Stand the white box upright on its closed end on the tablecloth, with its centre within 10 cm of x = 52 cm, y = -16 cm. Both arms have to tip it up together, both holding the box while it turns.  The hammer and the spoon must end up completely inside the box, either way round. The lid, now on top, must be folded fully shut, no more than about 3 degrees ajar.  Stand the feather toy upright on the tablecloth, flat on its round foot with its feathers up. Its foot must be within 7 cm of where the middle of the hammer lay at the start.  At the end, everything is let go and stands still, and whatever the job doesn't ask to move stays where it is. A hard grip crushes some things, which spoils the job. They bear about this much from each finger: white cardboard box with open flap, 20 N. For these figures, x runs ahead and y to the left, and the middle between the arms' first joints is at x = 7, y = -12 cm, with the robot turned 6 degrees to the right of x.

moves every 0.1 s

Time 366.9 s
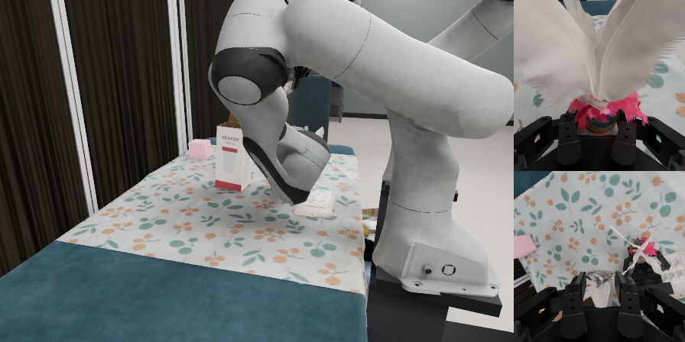C520 R525533537481597513576523439035e646457481 L536605528531560574593499462041e498502406

R494465475517489479490 L494515512506497499490
R488466476516489479490 L493510510505497500490
R483468477516489480490 L493506508504498501490
R473472480514491481490 L493504507503498501490
R465477483512492483490 L493503506503498502490
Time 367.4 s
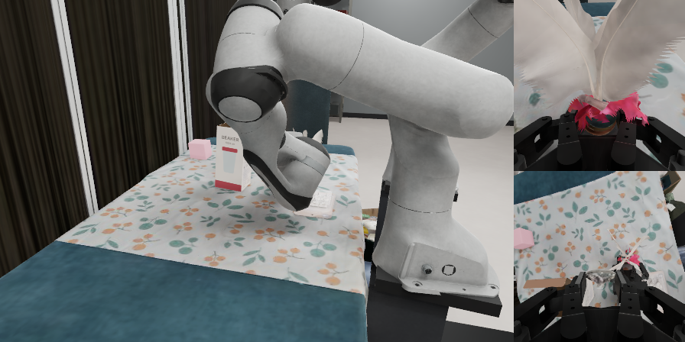C520 R522522525497595532589517458035e640456479 L536607529531558575593498463041e496508405

R456483488509494486490 L493503506503498502490
R451488492506496488490 L493503506503498501490
R448494497503499491490 L495503505
R446497499501500493490 L497503504
R448498501499501495490 L498502502
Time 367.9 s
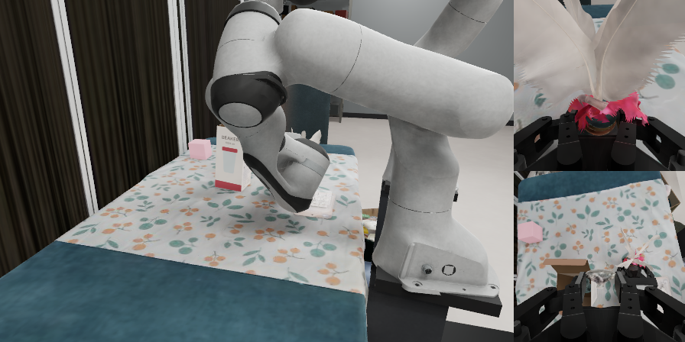C520 R506521520504591541593511465035e623451485 L535607530529557577593500464041e496510405

R453498502499502496490 L499501501
R460496503498502497490e450484555
R472494504498502497490e463488547 L499502499
R476492504498502498490 L499502499
R479492504498502499490 L499502499
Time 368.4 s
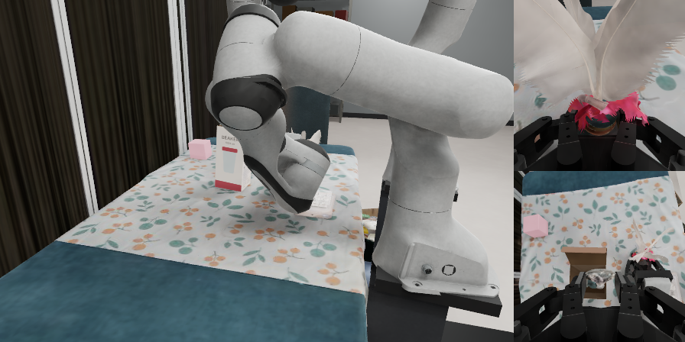C520 R495523518507591540594508466035e609447496 L535607531529556578594500465041e496511405

R480492505 L499502499
R483491506 L499502499
R485490507 L499502499
R486489508500502499490 L499502499
R487488509 L499501499
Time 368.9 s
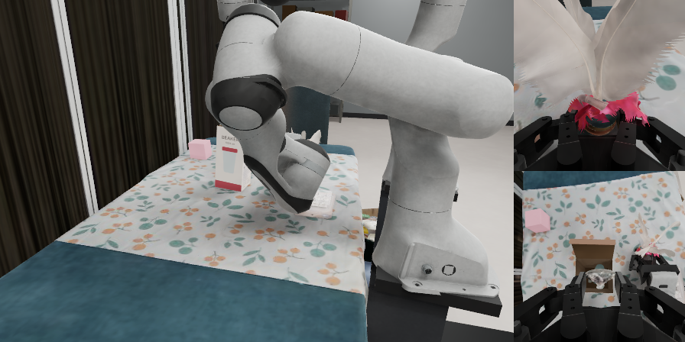C520 R489524517507592539594507466035e603447500 L535607531529556578594500465041e496511405

R487488509 L499501499
R491487509
R494487509
R496487509
R497488509
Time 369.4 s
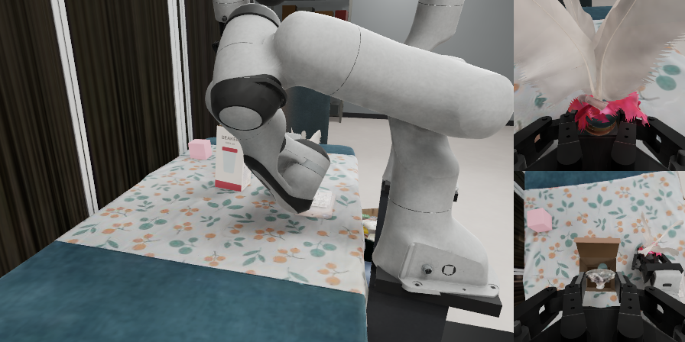C520 R487524517508592539594507466035e601448500 L535607531529556578594500465041e496511405

R497488509
R497489508
R498492505
R499496502
hold
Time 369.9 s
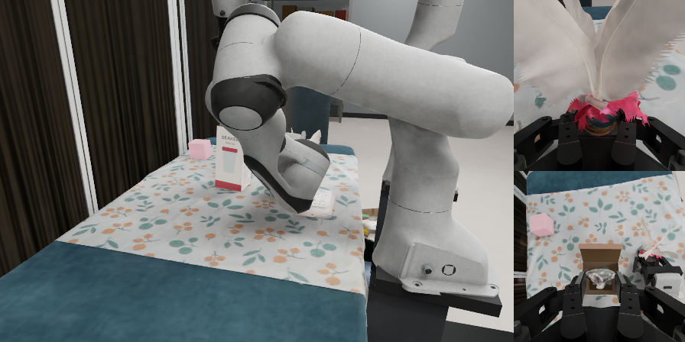C520 R487521520508592539593507464035e600448500 L535607531529556578594500465041e496511405

hold
hold
hold
hold
hold
hold
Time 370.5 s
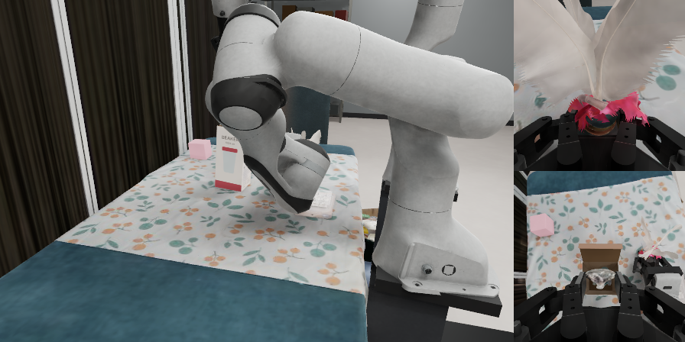C520 R487521519508591540593507465035e600448500 L535607531529556578594500465041e496511405

R500510501 L499501499499500501525
R499519501 L499500499499500501525
R498528501 L499499498499500501525
R496535501 L500496497499500500518
R495541501 L499494494499500500510
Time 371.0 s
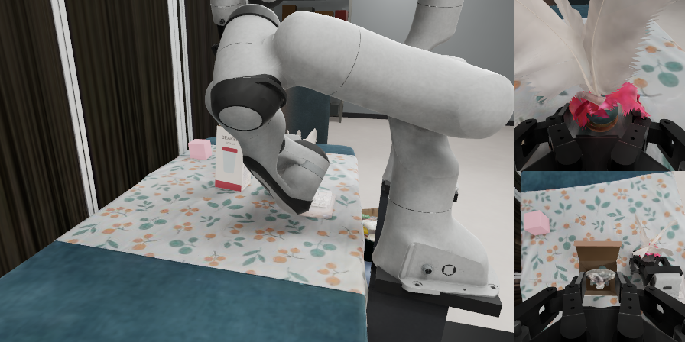C520 R487527519510592539593505464035e599449498 L534608530529557577594501465064e496511405

R494544501 L499491491
R493547501 L498488486
R493547501 L496485481
R492547501 L496481476
R492547501e488515474 L497477473
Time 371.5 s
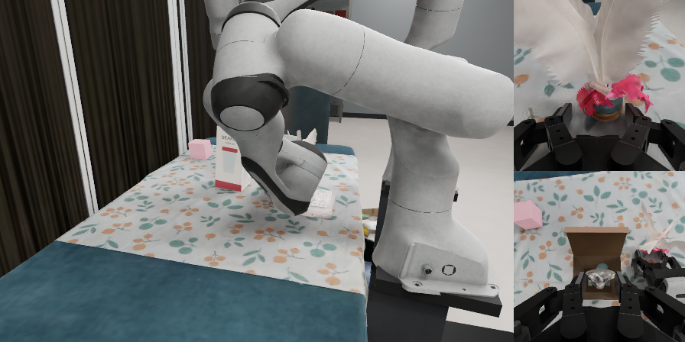C520 R486543519511592539593504463035e595452492 L531608527528557577594501466065e496510401

R492546501501499502490e487517474 L500470473
R492545501502499503490 L502463474
R492532501502499503490 L505467480
R493529500502498503490 L507466481
R493525499501498503490 L508467483
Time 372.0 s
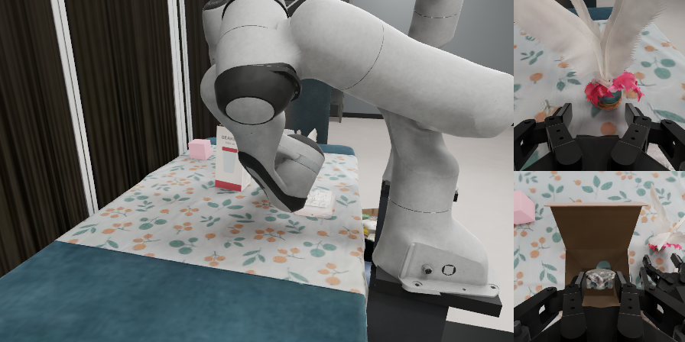C520 R485557520511591540593505463035e591457485 L527602520527557578594501466065e498505391

R493523498500498503490 L508467484
R494516498 L509473486
R494512498 L509475487
R494509498499499503490 L510476488
R494508497499499503490 L511476489
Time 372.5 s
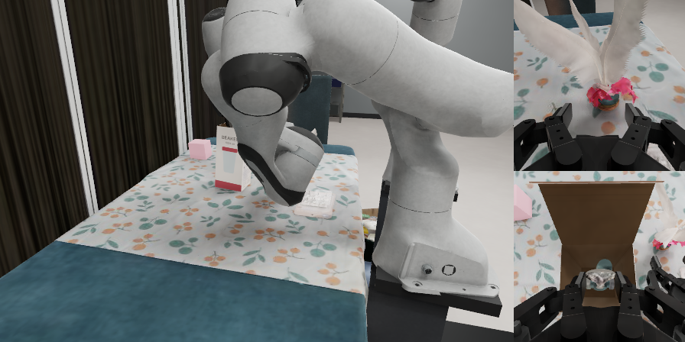C520 R485563520511591541593505463035e588460483 L526596518527556578594502465065e500501385

R494508497499499503490 L510477490
R494507497499498503490 L510478489
R494507497499498503490 L510479489
R494507497500498503490 L511479489
R495506497500498503490 L511482490
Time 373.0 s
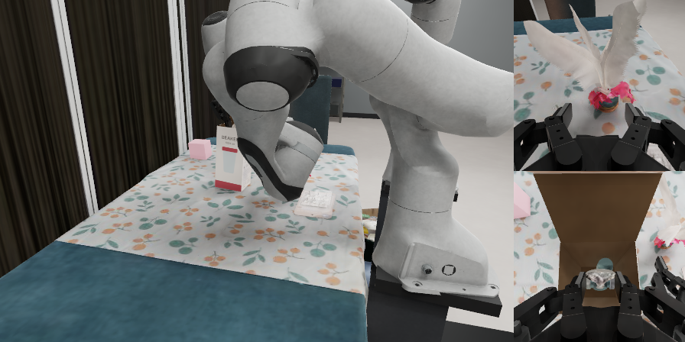C520 R485565520511591540593505464035e587461482 L525592516527556578594502465065e502499381

R495504497500499503490 L512485492
R495503497499499503490 L512488493
R495501497499499503490 L513489494
R495501497499499503490 L513489495
R495501497499498503490 L513489495
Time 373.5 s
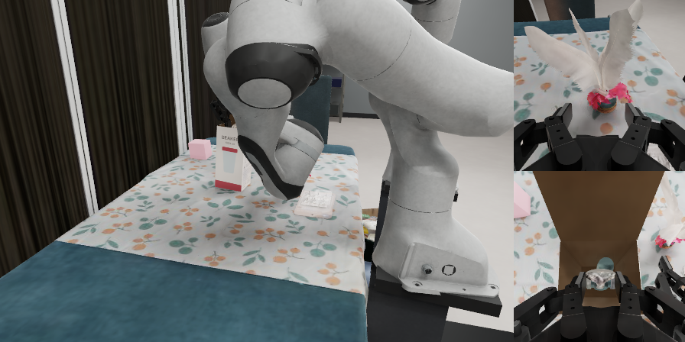C520 R484565520511591540593505464035e587461482 L527590516528556578594502465065e503497380

R496501497499499503490 L510491495
R499501498 L506494495
R500500498 L502497496
R501500498 L500499498
R502499498
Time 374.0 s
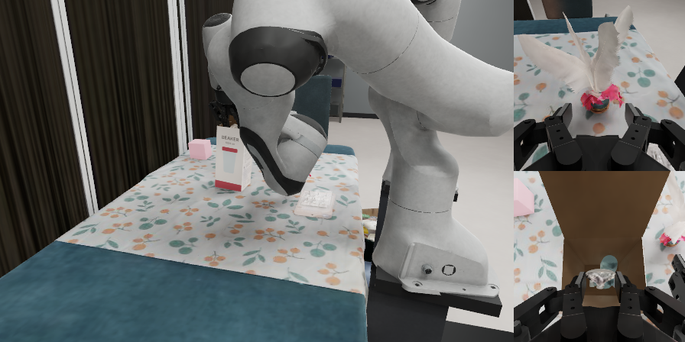C520 R483566520508591540593507464035e587461482 L529588514529558577594500465065e504494380

R502499498
R502499498 L500500502
R502499498 L500500502
R501498499 L500500502
R501498499 L500500502
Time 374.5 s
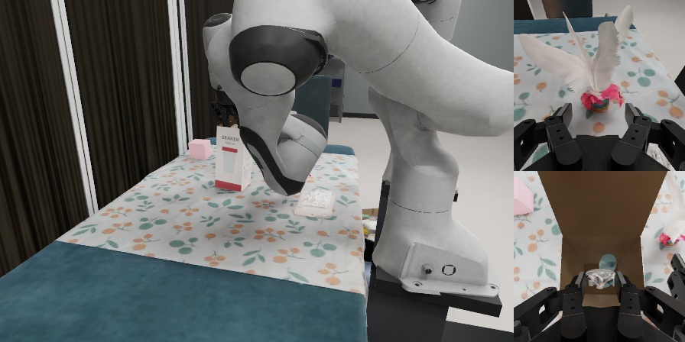C520 R483566519508591540593507465035e587461482 L529588514529558577594500465065e505494380

L500500502
L500500502
L500500502
L500500502
L500500502
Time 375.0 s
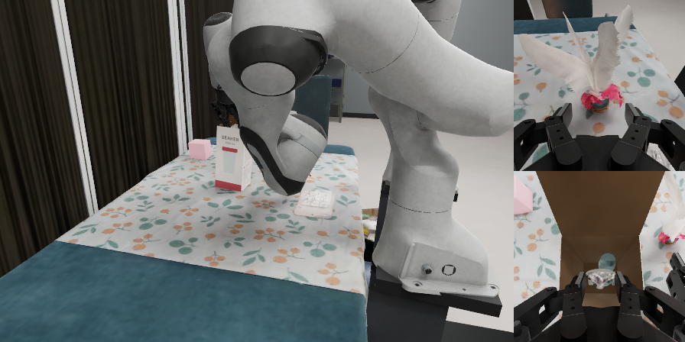C520 R483566519508592539593507464035e588460482 L529588514529558577594500465065e505494380

L500500502
L499500502
L499501502
L499501501
hold
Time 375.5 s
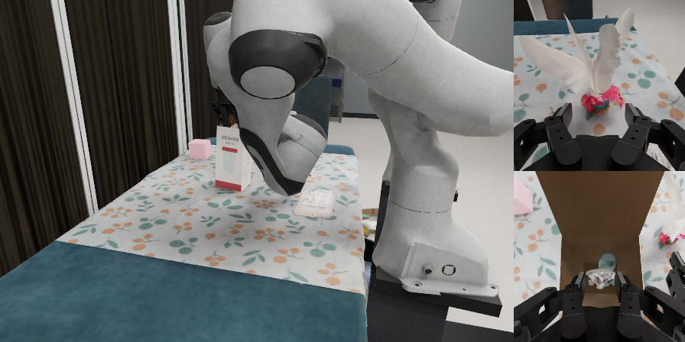C520 R483565519508592539593507464035e588460482 L529588514529557577594500465065e504494379

hold
hold
hold
R500500501501499499514
hold
hold
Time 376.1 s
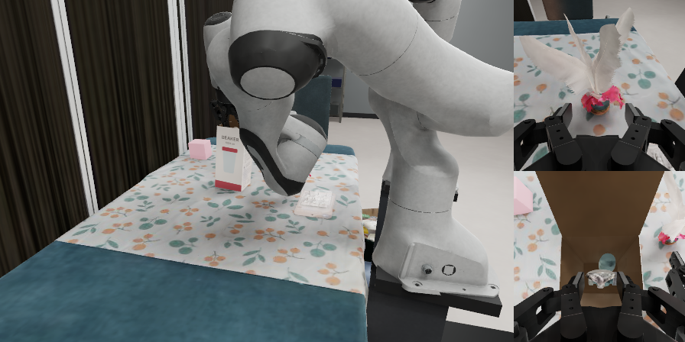C520 R483565519508592539593507464044e588460482 L529588514529557577594500465065e504495379

R500500501501499499496
R500500501501499499491
R500500501501499499492
hold
hold
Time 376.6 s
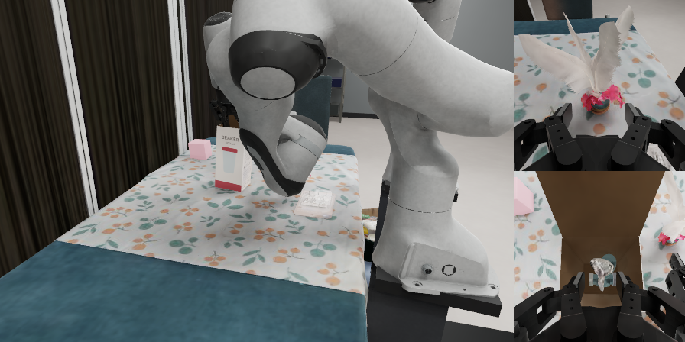C520 R483565519508591540593507465039e588460482 L528588514529557577594500465065e504495379

hold
hold
hold
hold
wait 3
R500485499
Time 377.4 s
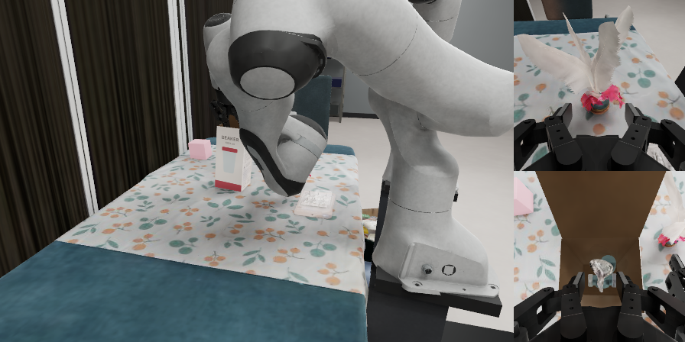C520 R484565519509591540594507465039e588460483 L529588514529557577594500465065e504495380

R500471498
R502450500496501501500
R504434502492501503500
R507425510483501504500
R511425516476500504500e536456581
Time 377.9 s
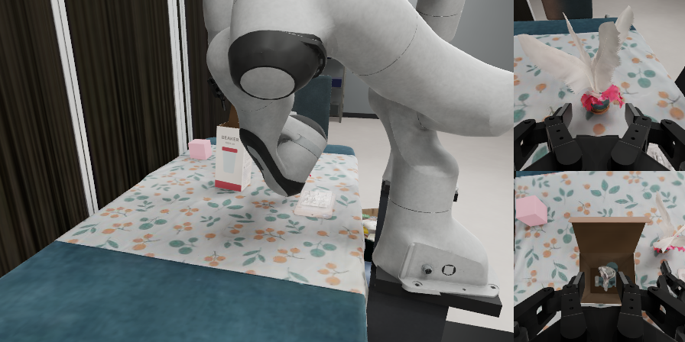C520 R483546522506592539593509465039e594455488 L529588514529557577594500465065e504495380

R516442525472499504500e534459593
R519462529473499503500
R518487518478499500500
R520508518482498499500
R520518519485498499500
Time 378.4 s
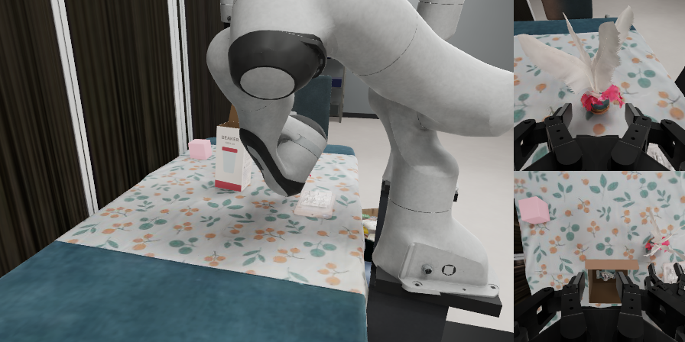C520 R487529535501599515593504464039e603445508 L529588514529557577594500465065e504495380

R521519526486499500500
R520518533487499501500
R517527531489500502500
R514536526490500503500
R508548511493500503500
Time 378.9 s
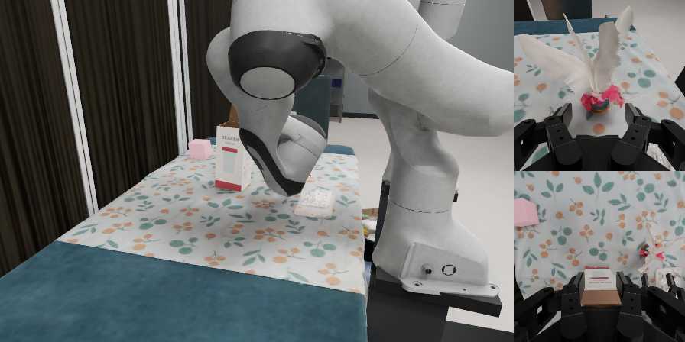C520 R493533547502600504594500465039e605445511 L529588514529557577594500465065e504495380

R503556499495500502500
R496547482495501502500
R491534471496501501500
R487519464497501501500
R484510461
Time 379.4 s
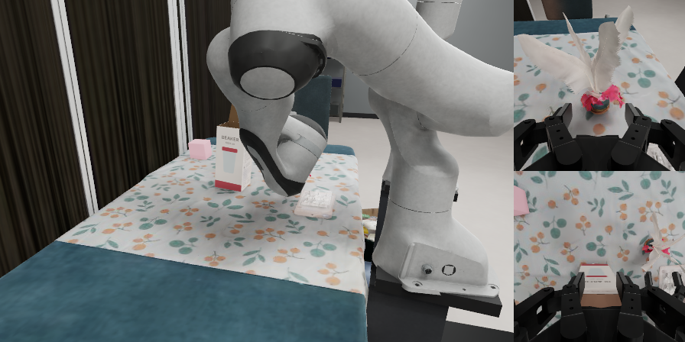C520 R492544540501600502594499466039e603444515 L529588514529557577594500465065e504495380

R483508459498502501500
R481509459497502502500
R482517459496502501500
R482524460495502501500
R484532465494502501500e477509556
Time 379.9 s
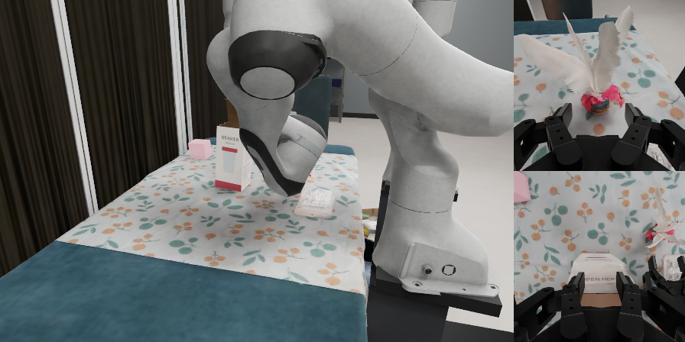C520 R488545528501600507594502466039e601445521 L529588514529557577594500465065e504495380

R485535468492502501500e476511552
R488535474492502501500
R491533481493502500500
R493530486494502500500
R495528488495502500500
